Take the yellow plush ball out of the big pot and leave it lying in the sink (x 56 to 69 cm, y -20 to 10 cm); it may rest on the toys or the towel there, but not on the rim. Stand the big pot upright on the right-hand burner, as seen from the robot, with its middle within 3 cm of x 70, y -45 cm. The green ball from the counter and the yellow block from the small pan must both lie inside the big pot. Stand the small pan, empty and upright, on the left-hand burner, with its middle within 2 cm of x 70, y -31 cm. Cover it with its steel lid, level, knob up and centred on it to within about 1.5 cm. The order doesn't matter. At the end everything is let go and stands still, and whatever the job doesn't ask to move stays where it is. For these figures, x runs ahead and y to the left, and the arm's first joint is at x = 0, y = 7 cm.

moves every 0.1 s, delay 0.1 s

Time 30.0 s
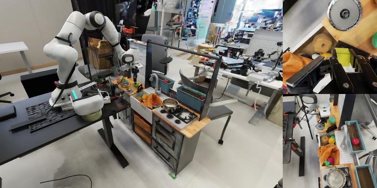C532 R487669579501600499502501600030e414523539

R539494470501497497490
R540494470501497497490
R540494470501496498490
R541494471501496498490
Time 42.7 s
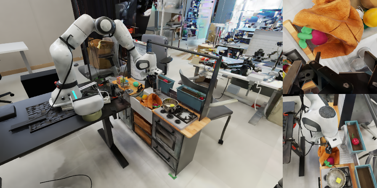C532 R528669544510599501480501598086e435529520

R463493529502500497500
R465494529502500497500
R466494530501500497500
R468494531501500497500
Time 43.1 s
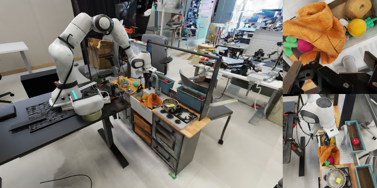C532 R517669555511599502478500598086e430526525

R469494532501500497500
R471494532501500497500
R473494531501500497500
R475494531501500497500
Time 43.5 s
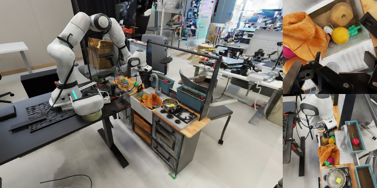C532 R507669567511599503476500597086e425525530

R477495531501500496500
R479495532501500496500
R480496532500500496500
R482497533500500496500
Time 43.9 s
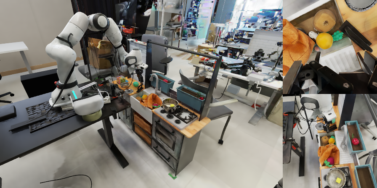C532 R499669580511599504475499597086e420525535

R485498535500500496500
R488499537500500496500
R491501539500499496500
R494503540499499496500
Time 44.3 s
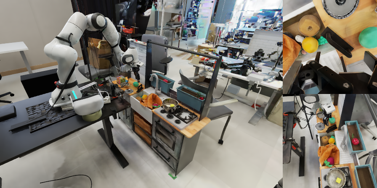C532 R491668592513599505474499596086e415525540

R496504537499499497500
R500505528
R503504523
R505504519
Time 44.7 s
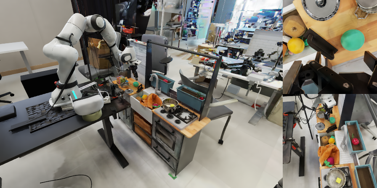C532 R486669603514599505472499596086e411528545

R505503517
R505503516
R505502514499500498500
R506502509
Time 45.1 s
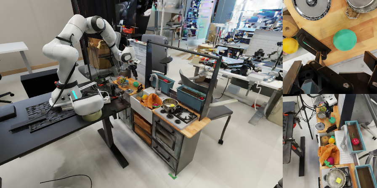C532 R485669609514599505472499596086e410530547

R506502507
R506502506
R506502507
R505502508
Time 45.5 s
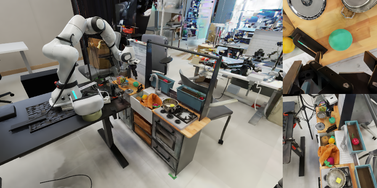C532 R485669612514599505472499596086e409532548

R505502508
R505502505
R506502503
R507501501
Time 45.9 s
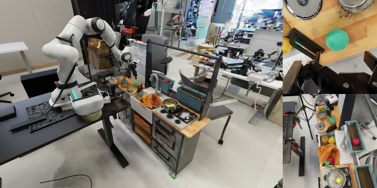C532 R484669614514599505472499596086e408533548

R508501500
R507501499
R507501499
R505501500
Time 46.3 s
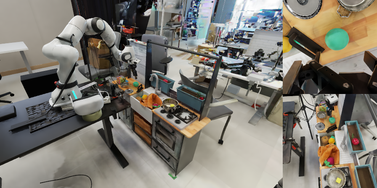C532 R485669614515599505472499596086e408533549

R503501500
hold
hold
hold
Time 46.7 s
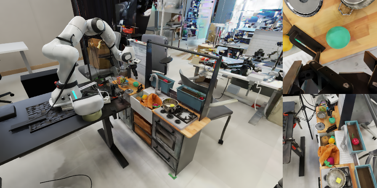C532 R486670614516599504472500596086e408534549

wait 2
R500506500
R500513501
R501525502
R502534503
R502529504
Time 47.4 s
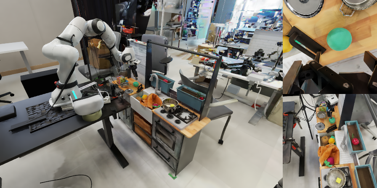C532 R486673613516599503472502596086e408536550

R503530505
R504527507503500499500
R504525508504500499500
R504523507504500499500
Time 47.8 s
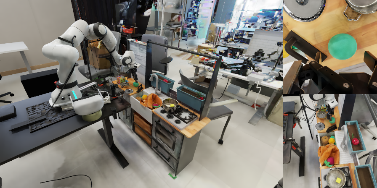C532 R485682613516599501471504596086e409543552

R503520506504500500500
R503516506504500500500
R503513506504501500500
R503511506505501500500
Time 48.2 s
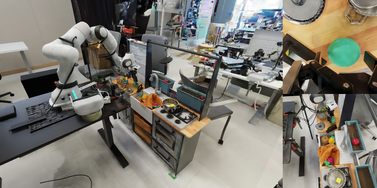C532 R485687613516599501471504596086e410547553

R502511506505501500500
R502511506504501500500
R502509505504501500500
R502507506504500500500
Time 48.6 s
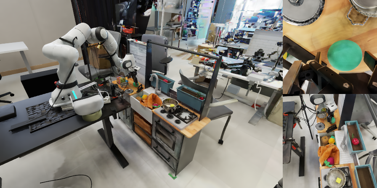C532 R485690613516599501471504596086e411550553

R502504506504500500500
R502502506504500500500
R502502505504501500500
R502502505504501500500
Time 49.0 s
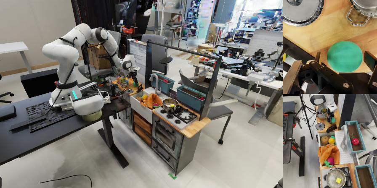C532 R486691613516599501471504596086e411551553

R501502503504501500500
R501501502
hold
hold
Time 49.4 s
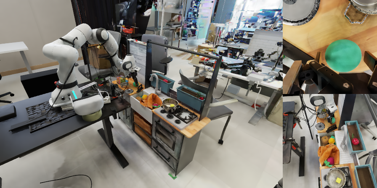C532 R486691614517599504473500596086e412551552

hold
hold
hold
hold
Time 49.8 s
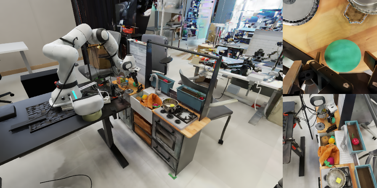C532 R486691614516599505472500596086e412551552

hold
hold
hold
R499499499499500500460
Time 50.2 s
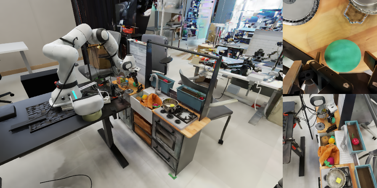C532 R486691614516599505472500596086e412551552

R499499499499500500460
R499499499499500500460
R499499499499500500460
R499499499499500500460
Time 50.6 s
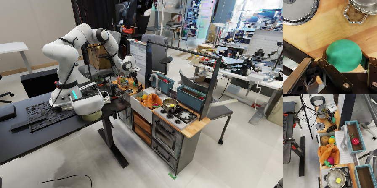C532 R486691614516599505472500596061e412551552

R499499499499500500460
R499499498499500500460
R500499498499500500460
R500500498
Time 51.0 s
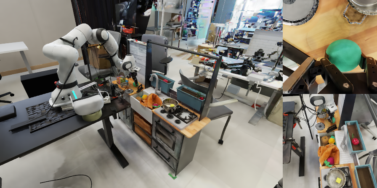C532 R486691615517598505472500596057e412551552

R500500498
R499500498
R499500498
R499492499
R499483499
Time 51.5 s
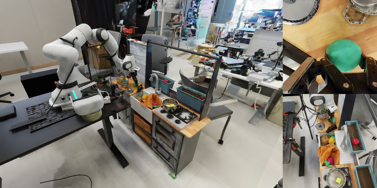C532 R486691614517598505471500596057e412551552

R499469499
R498457499
R497449496
R496446493
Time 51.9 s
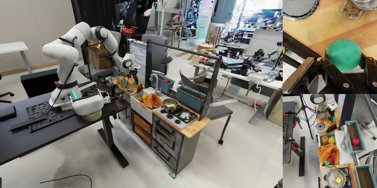C532 R487685615517598505472501596057e411546552

R497449482
R498454473500500502490
R500465462
R502473455499500503490
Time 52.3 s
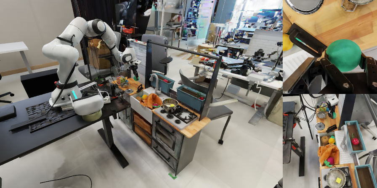C532 R488671612517598505473500596057e409535549

R504483451
R506488450500500502490
R507491452501500502490
R507492454
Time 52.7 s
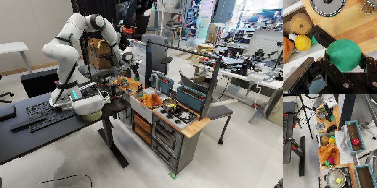C532 R490667597514599502475502597057e411527544

R509492457503500501490
R509492459503500501490
R512492461504500501490
R514491463504500501490
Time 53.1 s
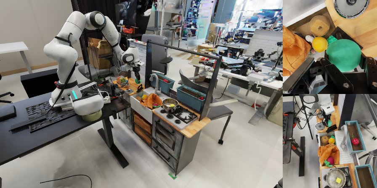C532 R494666582512599500476503597057e414522538

R517491464504500501490
R520491465504501501490
R522492466504501500490
R524492467503501500490
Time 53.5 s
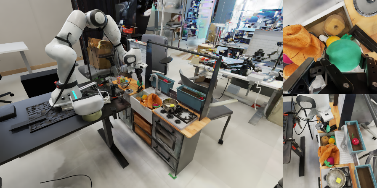C532 R499665568510599500478502598057e419520532

R526493468503500500490
R527493470503500501490
R529493471503500501490
R531493472503501502490
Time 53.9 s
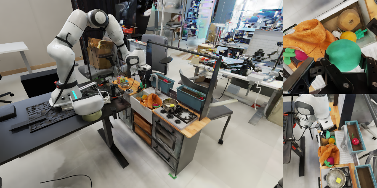C532 R506665556510600500480502598057e424519527

R533493474503501502490
R536493475503501502490
R537494476503500502490
R538496476503500502490
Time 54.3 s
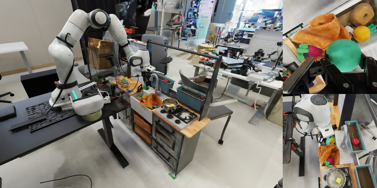C532 R514663545507600499482502598057e428519521

R540499475
R541501474502501501490
R542503474
R543504474501501501490
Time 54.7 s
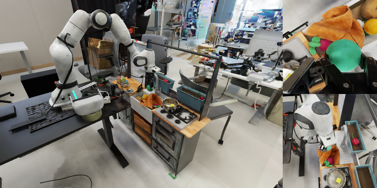C532 R523661535505600500484501599057e432520516

R543504473
R544504472501500501490
R545504470
R545504469500500501490
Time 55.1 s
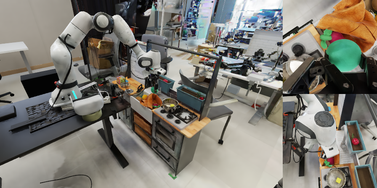C532 R532660525503600500486500599057e437524512

R546504468
R546504467500500501490
R546504467
R544505469500500500490
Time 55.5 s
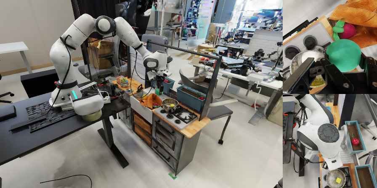C532 R541660515501600501487499599057e442529507

R537505476
R533506480499500500490
R529505484
R528505486
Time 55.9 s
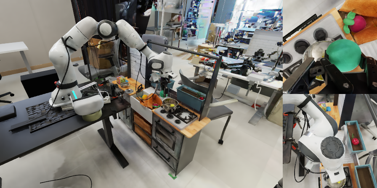C532 R548659507500600501489499599057e445534503

R526504486
R523505487
R519505489
R518504490
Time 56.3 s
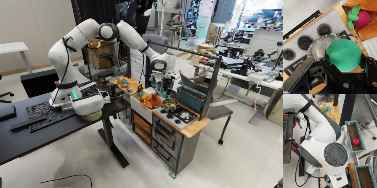C532 R552659504499600501490499599057e447537501

R517504490
R518503490499499500490
R518503488
R518504489
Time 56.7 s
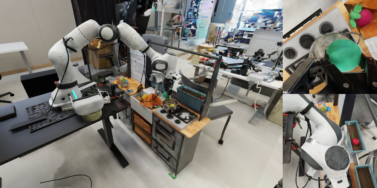C532 R554659503499600501490498599057e448539500

R516504490
R513505493
R512505495
R511504496
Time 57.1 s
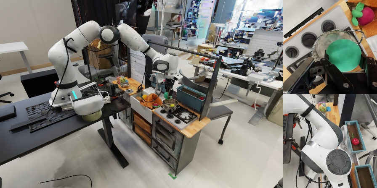C532 R555659501498600502490498599057e449541499

R510503495
R509503496
R507502498
R505501500
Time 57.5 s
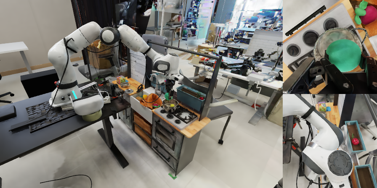C532 R557660500499600500489500599057e450543498

R503499502
R501499502
R499499502
R498499501
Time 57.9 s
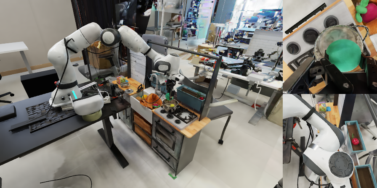C532 R559661500500600500488500599057e450545498

R498499500
R498499500
R498499500
R498499500
R498499500
R498499500
R498499500
R498506500
R498513499
R499525499
R500535499
R503530499
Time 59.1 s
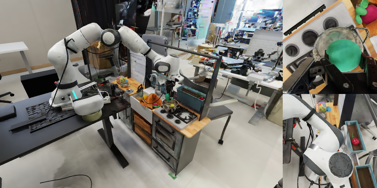C532 R557663500498600500488499599057e450546498

R507530500
R511527500500500497490
R512525501500500496490
R512519501500500496490
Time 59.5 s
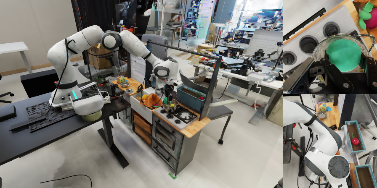C532 R555671500496600500488499599057e451550498

R512517501500500496490
R511515501500501497490
R511514501500501497490
R511513501500501497490
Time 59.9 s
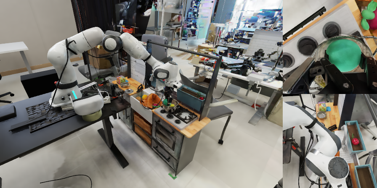C532 R555676500497600500488500599057e452554498

R510514501500501497490
R510514501500501497490
R510514501500501496490
R510512501500501496490
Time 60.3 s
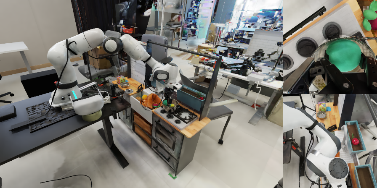C532 R555678500496600500488500599057e452556497

R510509501500501496490
R510507501501501497490
R510505501501501497490
R510504501501501497490
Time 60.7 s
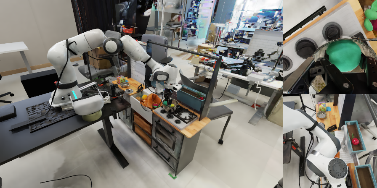C532 R555680500497600500488500599057e452557497

R510504501500501497490
R508504501
R506504501
R503503501
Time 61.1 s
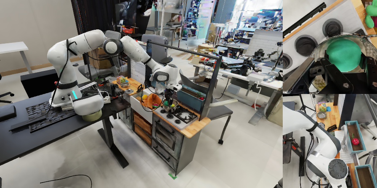C532 R557680500499600500488500599057e453558497

R502501501
hold
hold
hold
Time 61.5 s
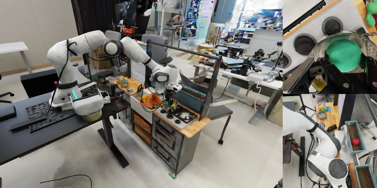C532 R558681500500600500489500599057e453560497

hold
R498499499
R498499499
R498499499
R498499499
R498499499
R498499499500500500514
R498499500500500500513
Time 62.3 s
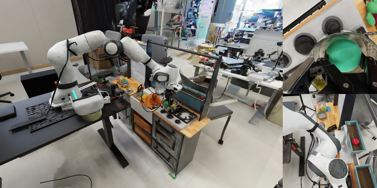C532 R558681500500600500489500599057e453560497

R498499500500500500513
R498500500500500500508
R498500500
R498500500
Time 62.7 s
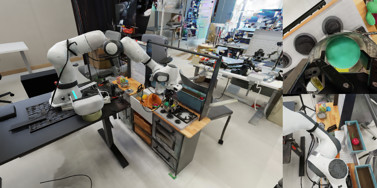C532 R558681500500600500489500599070e453560497

hold
hold
R499498501
R499498501
